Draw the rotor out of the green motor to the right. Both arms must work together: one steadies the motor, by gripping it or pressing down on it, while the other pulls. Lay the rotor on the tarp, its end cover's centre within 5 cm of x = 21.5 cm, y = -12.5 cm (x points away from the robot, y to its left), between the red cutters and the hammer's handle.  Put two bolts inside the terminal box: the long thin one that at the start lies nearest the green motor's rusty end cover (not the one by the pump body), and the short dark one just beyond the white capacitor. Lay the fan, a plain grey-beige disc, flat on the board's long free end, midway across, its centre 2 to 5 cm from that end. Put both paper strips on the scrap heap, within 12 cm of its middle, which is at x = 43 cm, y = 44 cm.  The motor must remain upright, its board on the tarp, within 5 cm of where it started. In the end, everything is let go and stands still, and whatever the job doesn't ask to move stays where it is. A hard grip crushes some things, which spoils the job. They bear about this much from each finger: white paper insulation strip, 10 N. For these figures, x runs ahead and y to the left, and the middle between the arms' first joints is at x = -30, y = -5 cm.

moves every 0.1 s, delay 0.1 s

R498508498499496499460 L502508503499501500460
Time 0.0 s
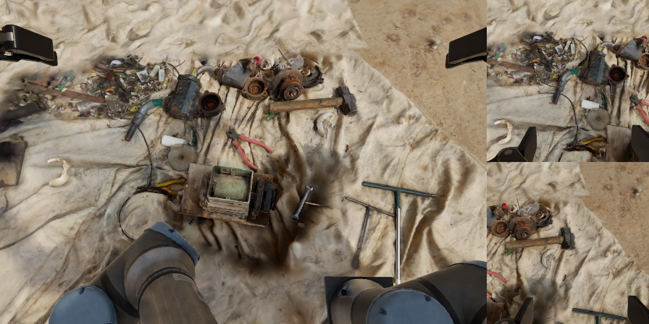C568 R589589326503588547600498498087 L420590327501588548600497502088

R495517496498493498460 L503515505498502501460
R489537490495484496460 L507535512495505502460
R484555485493477495490 L510552518493507502490
R477574479490468493460 L514571524490510503460
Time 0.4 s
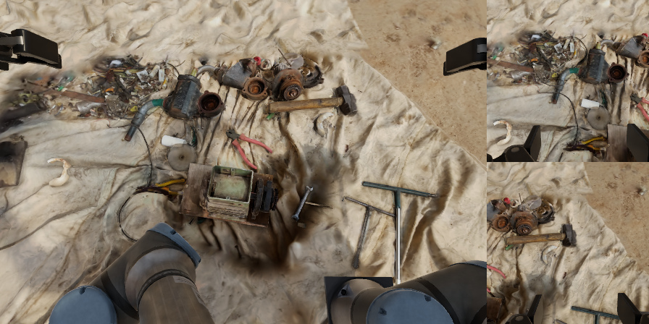C568 R588593325502589545600496504064 L421593328502589546600498500074

R473588475488462492465 L518584529488512503460
R471597473487458491475 L520594532487514504467
R470603471486455490475 L522599534486515504473
R469605470486454490488 L522602534485515505475
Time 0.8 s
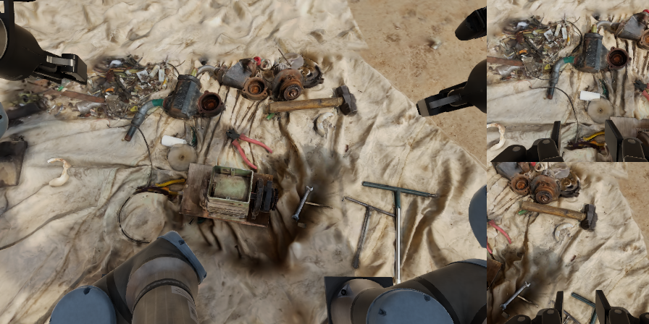C568 R583610320496592538595492529034 L424609334503592539600500492045

R469606469485454490500 L523603534485515505484
R469607469485454490500 L523604534485515505500
R469607469485454489500 L523604534485515505500
R470607469485454489500 L522604534485515504500
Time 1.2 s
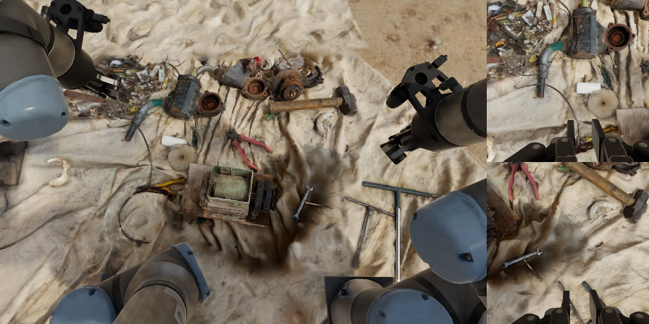C568 R574638313493597522574490567022 L430636344504597526598502478020

R470607469485453489500 L522604534486515504500
R473608471486455490500 L522605534486515504500
R476609473486457491500 L522605534486516505500
R482605478490468493500 L520605532486515505500
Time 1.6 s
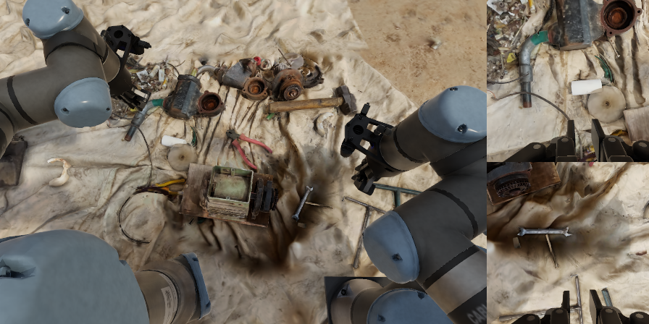C568 R567664306496600508542495591022 L435661352503599513594501466020

R487600483493478496500 L518606529487514504500
R492582488496488497500 L514602522490510503500
R496566492498494499500 L510597516494507502500
R498543494499497499500 L506580509497504501500
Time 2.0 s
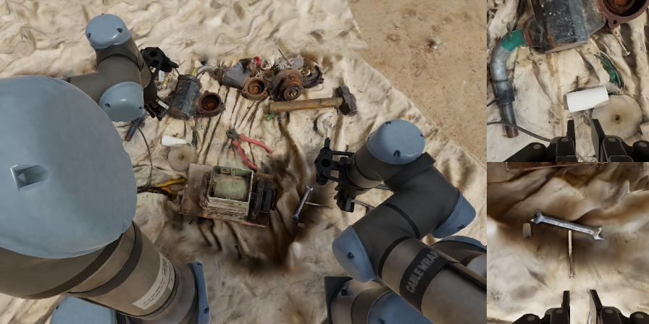C568 R563688302500600500522500598022 L439686359501600502589500455020

R500526497 L503564505
R500514498 L502543501
R500507499 L501526500
R500503499 L501514499
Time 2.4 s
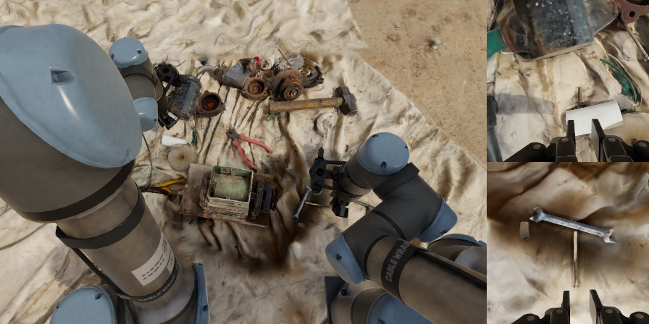C568 R563696301500600500520500598022 L440702361500600501588500453020

L500507499
L500504499
L500502499
hold
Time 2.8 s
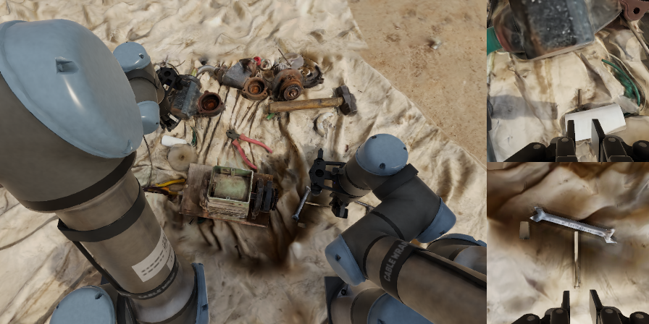C568 R563697301500600500520500598022 L440705361500600501588500453020

hold
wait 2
R498507501 L502506503501498503495
R495515502 L504512505502496505495
R490529503500499500500 L508523509504493509495
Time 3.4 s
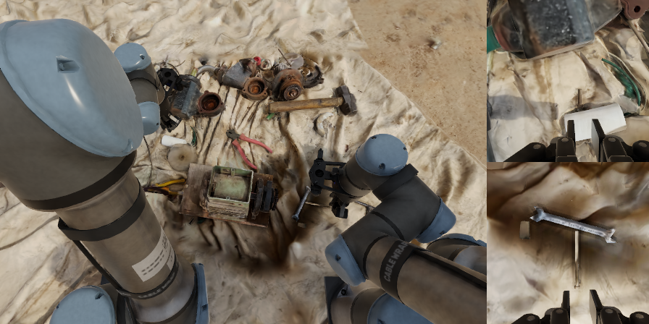C568 R563697301500600500520500598022 L440705361500600500588500453020

R487541503 L511532512505490512490
R487544503 L510535511505491511500
R489544502 L509534510504492509500
R492536501 L505531507503495506500
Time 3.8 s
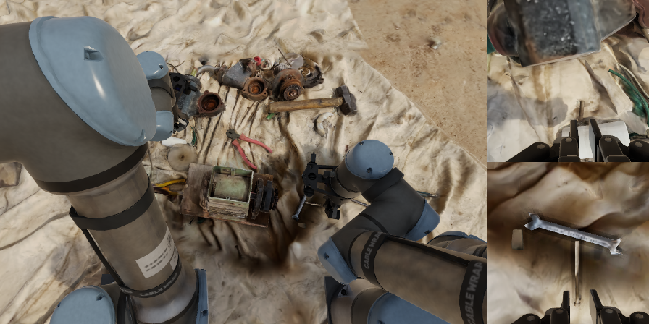C568 R560705302500600500519500598022 L442712363491600503591509459014

R495529500 L503529505502497503504
R498522500 L501523503501498502505
R499517500 L500518502501499501505
R500511500 L499514502501500500505
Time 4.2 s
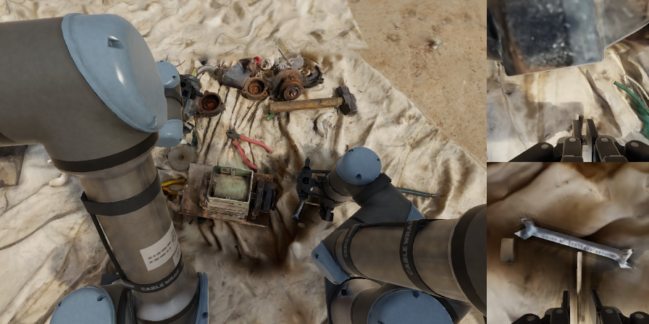C568 R559713302500600500519500598022 L443719364487599505592514462011

R500507500 L499511502
R500504500 L499507502
R500502500 L499505501
L499503501
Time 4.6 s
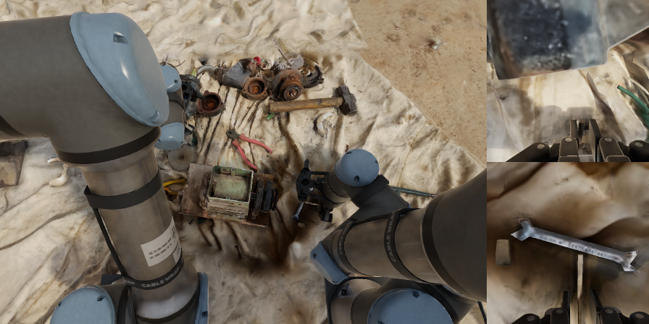C568 R559715302500600500519500598022 L443722365487599505592514462015

R500500500 L500500500
L500500500
L501495499
L501495499
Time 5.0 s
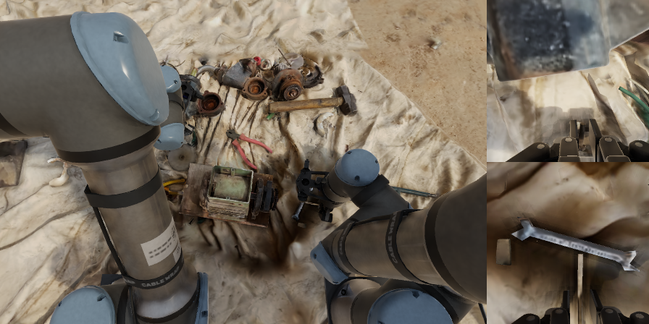C568 R559715302501600500519500598022 L443722365487599506592514462015

L501495499
L500496501
L500497501
L500498501
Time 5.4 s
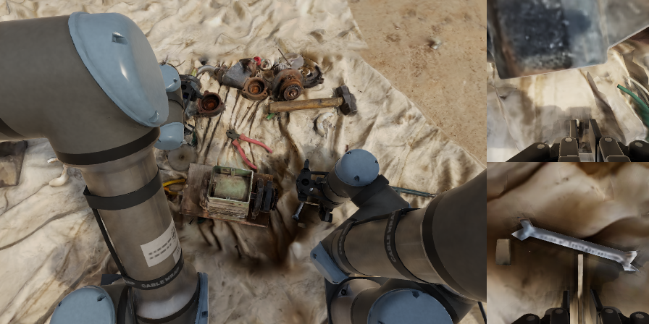C568 R559715302501600500519500598022 L443722365487599505592514462015

hold
hold
hold
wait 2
R500500500500500500478 L500501500500500500485
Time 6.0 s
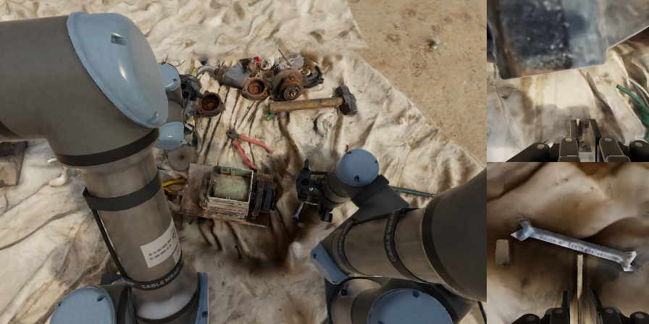C568 R559715302500600500519500598022 L443721365487599505592514462015

R500500500500500500478 L500502500500499500485
R500500500500500500478 L500502500500500500485
L500502499
R501500499500500500493 L500502499499500500491
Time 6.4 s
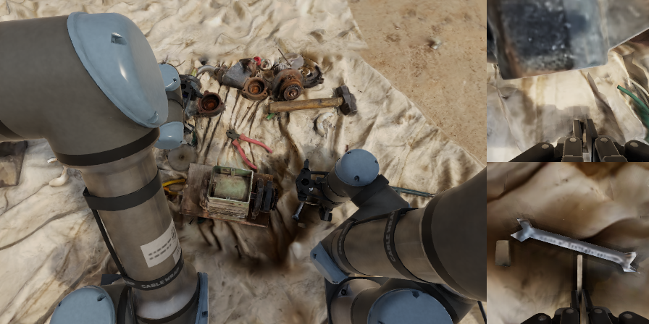C568 R558715302500600500519500598007 L443721365487599506592514463005

R501498499500500500493
R501498499500500500493
R501498499
hold
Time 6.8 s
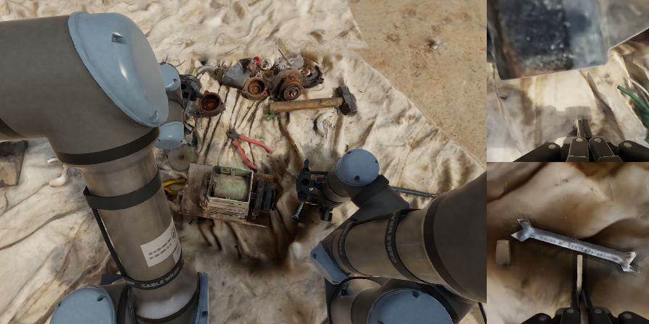C568 R558714302500600500519500598006 L443721365487599505592513463000

hold
hold
hold
hold
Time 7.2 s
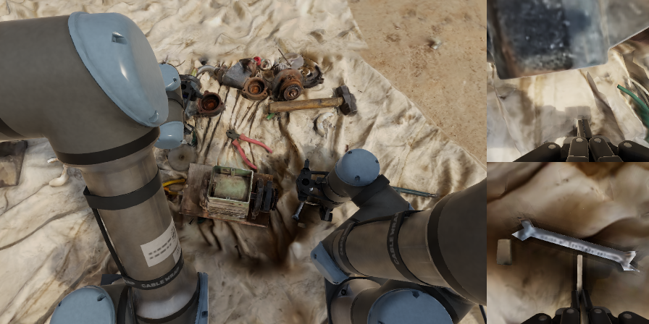C568 R559714302500600500519500598006 L443722365487599505592513463000

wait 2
R500492500 L501493500
R500484500 L501487500
R496471501 L501481500501500500515
R492460502 L500478499500500500515
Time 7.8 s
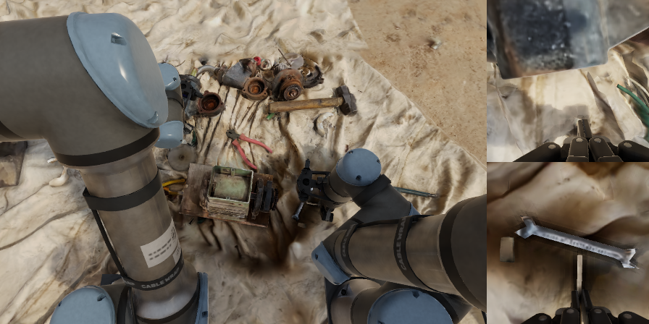C568 R559713301500600500519500598006 L443721365487599505592513463000

R481444503 L500482499500500500515
R470431504 L500488499500500500515
R461420504 L500493499500500500509
R456411505 L500497499
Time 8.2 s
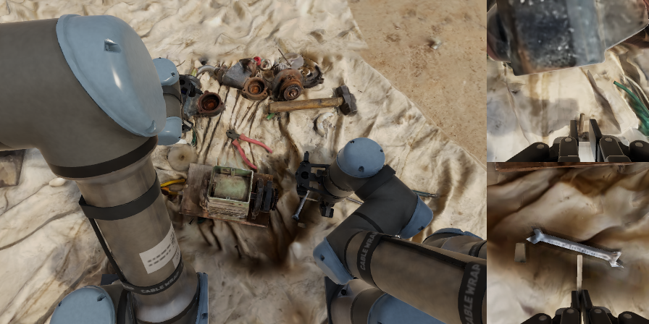C568 R555701302500600500519500598006 L443716365487599505592514463015

R448410505
R442410505
R429425506500499501493
R417439507
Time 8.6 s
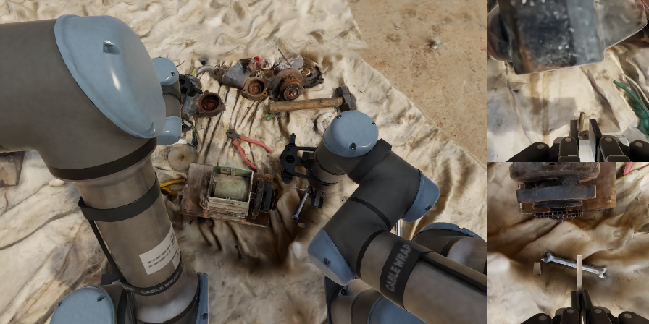C568 R545683303501600500519500598006 L443715365487599505592514463015

R406460509500497502493
R398476510499497503493
R396489510499497503493
R396496510499497503493
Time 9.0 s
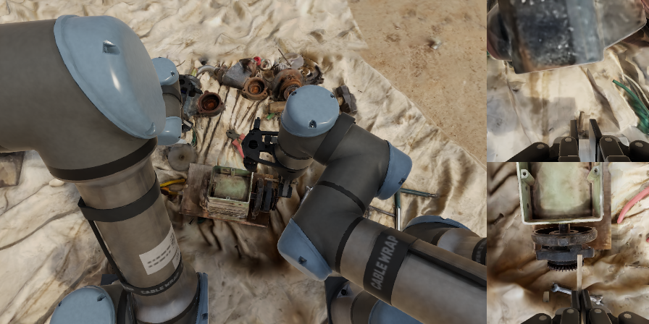C568 R522669306499600500517501599006 L443715364487599505592514463015

R409505509499497503493
R422512507500497503493
R445521505
R464529503
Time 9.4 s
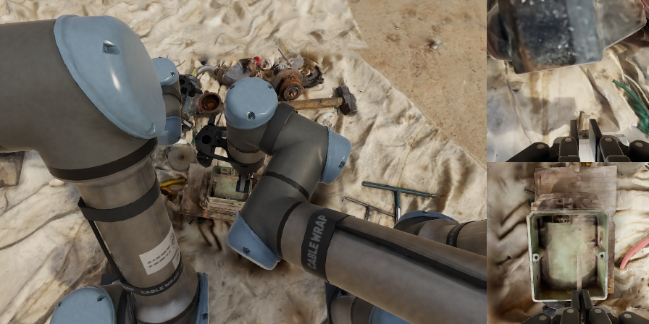C568 R501669308497600499514502599006 L443715364487599505592514463015

R479529502
R489528501
R495521500500500500514
R497514499500500500509
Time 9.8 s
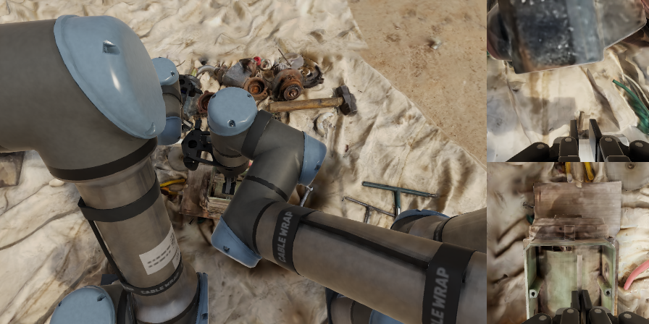C568 R494676308496600499513501599006 L443715364487599505592514463015

R498508499500500500509
R498504499500500500509
R499502499
hold
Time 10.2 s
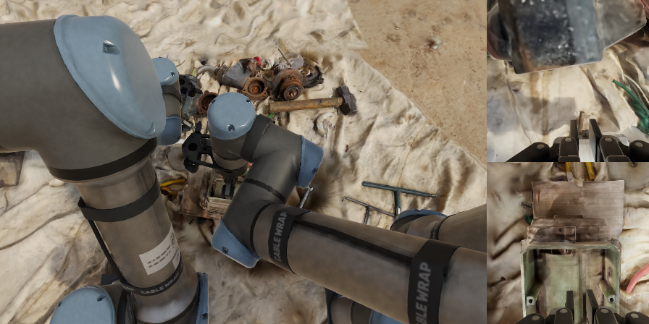C568 R494678308496600499513501599015 L443715364487599505592514463015

hold
hold
hold
hold
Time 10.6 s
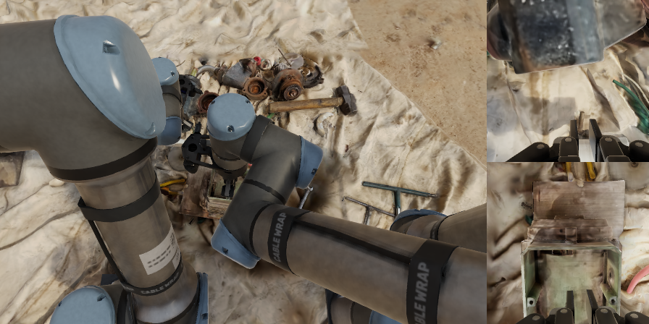C568 R494678308496600499513501599015 L443715364487599505592514463015

L500505501500504500495
L500511501500508500495
L500515501500509500495
L500517501500509500490
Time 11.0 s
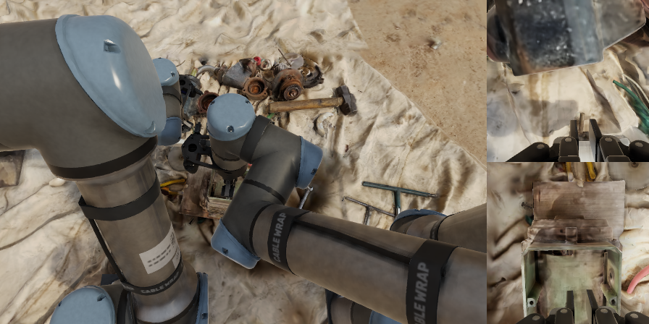C568 R494678308496600499513501599015 L443716365487599505591514460014

L500516500500507500500
L500514500500504500500
L500511499
L499509499500501500504
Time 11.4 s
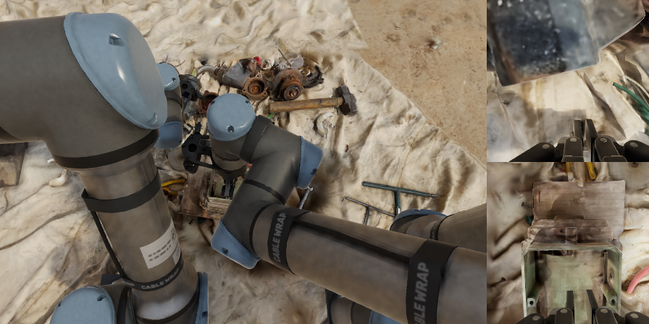C568 R494678308496600499513501599015 L443720365488599506588514455008

L499507499500500500505
L499506499500500500505
L500505499500500500505
L500503499
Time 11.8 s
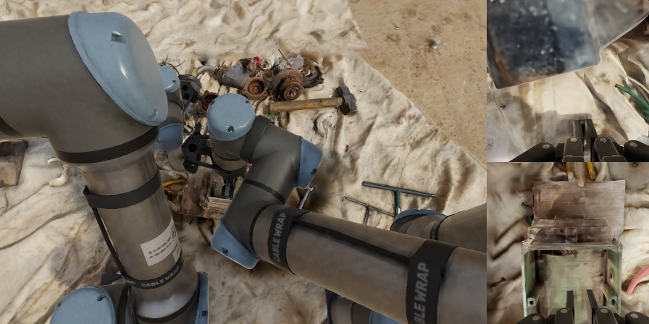C568 R494678308496600499513502599015 L443722365488599507588514454010

L500502499
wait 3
L500502499
L500503499
L500503499
L500503499
L500502499
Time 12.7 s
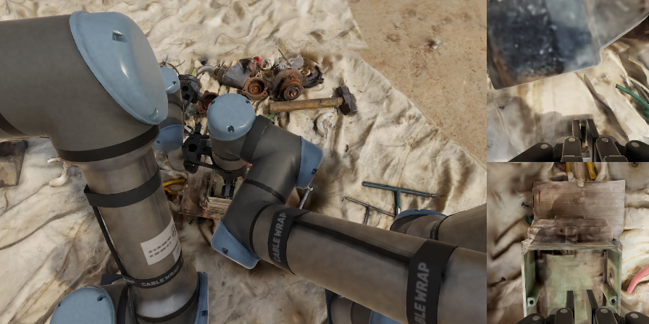C568 R494678308496600499513501599015 L443722365488599507588514454010

L500503499
L500503499
L500502499
L500502499
L500503499
L500503499
L500503499
L500502499
L500503499
L500503499
L500502500
L500501500
L500500500
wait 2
L500500500499500500490
L500500500499500500490
L500500500499500500490
hold
L500499500500500500494
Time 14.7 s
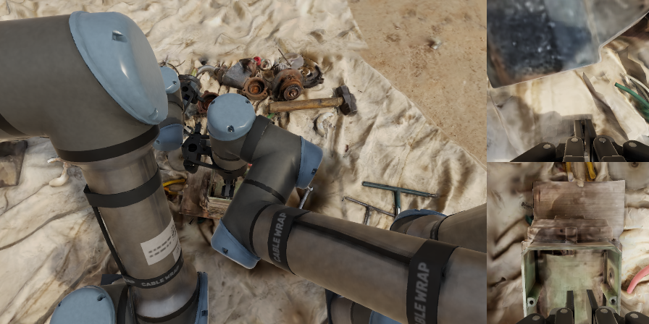C568 R494678308496600499513501599015 L443722365488599506588514454007

L500499500500500500494
L500499500500500500494
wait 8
R500492500 L501497502
R500484500 L501493503
R503476499499504500500 L502487506
R505470498499508500500 L503481508
